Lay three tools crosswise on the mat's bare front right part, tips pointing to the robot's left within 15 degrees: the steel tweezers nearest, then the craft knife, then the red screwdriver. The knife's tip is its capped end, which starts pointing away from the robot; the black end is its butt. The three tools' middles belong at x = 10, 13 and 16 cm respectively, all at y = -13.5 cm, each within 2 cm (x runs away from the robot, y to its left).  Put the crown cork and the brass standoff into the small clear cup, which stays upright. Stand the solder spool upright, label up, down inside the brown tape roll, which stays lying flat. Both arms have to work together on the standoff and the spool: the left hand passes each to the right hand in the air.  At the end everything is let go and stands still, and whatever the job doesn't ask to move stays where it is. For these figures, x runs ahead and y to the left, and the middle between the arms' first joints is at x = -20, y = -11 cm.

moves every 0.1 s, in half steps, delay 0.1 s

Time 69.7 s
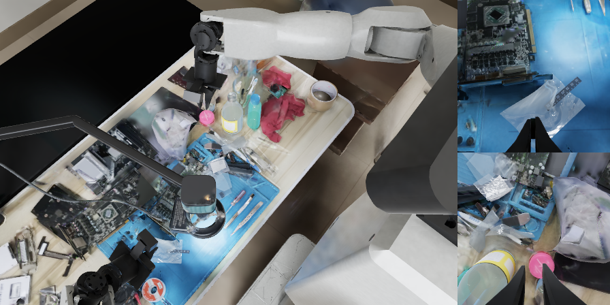C565 R483700380491594466405502531016e596646386 L454721287541574553574507433004e466656158

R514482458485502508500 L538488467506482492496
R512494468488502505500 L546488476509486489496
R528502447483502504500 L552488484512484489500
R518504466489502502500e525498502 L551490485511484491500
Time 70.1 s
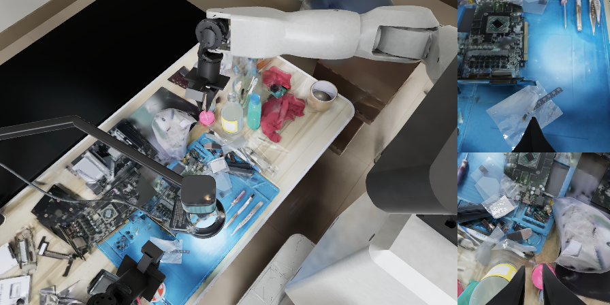C565 R483695375486591460405499532016e599646386 L459718283538570561581507442000e470651149

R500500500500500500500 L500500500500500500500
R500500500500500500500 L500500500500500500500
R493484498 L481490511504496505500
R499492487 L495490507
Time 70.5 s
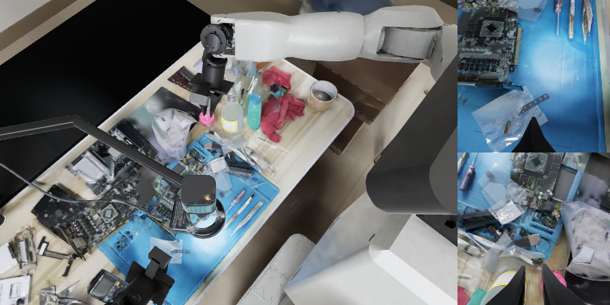C565 R485696371485589456406500533016e602646386 L462716282535566566585507447000e473650145

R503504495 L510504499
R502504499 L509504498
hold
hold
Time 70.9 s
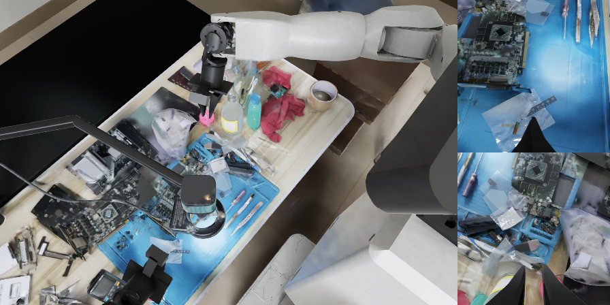C565 R485695370485588455405500532016e602646386 L462716282535566567585508448000e472650146

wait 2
L489512499492504507500
L477524498486510512500
L462532499480514520514
L447534506477514525514
L451526511480514526512
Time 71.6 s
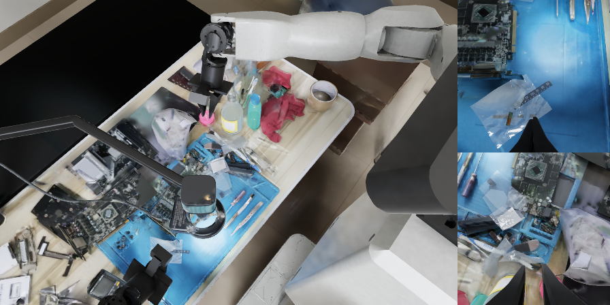C565 R485695370485588455405500532016e602646386 L460722280535576556580507440005e470651149

L459516517483514523500
L475514514485512519500
L482512516488508516500
L489510520492506512500
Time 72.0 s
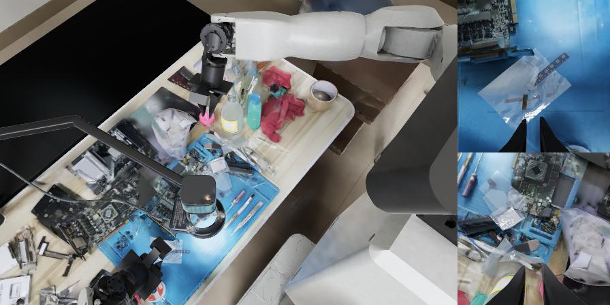C565 R485695370485588455405500532016e602646386 L455727281527586542573510432012e466654156

L496512520492504509500
L504512517495502504500
L507510518
L504508510
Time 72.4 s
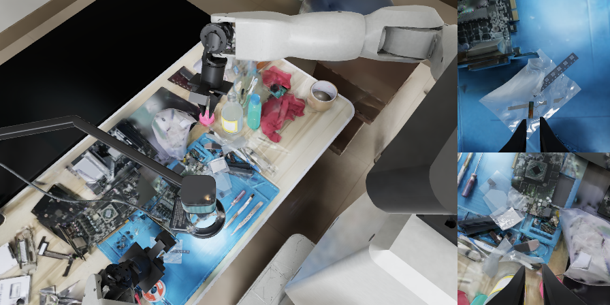C565 R485695370485588455405500532016e602646386 L455729284525589538570511429012e465656160

L501508507
L498504504
L497502503
L497500503
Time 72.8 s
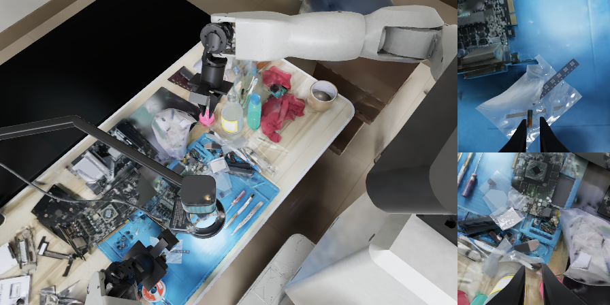C565 R485695370485588455405500532016e602646386 L456730285525589538570510429012e465658161

L494500502
L494500502
L494500502
hold
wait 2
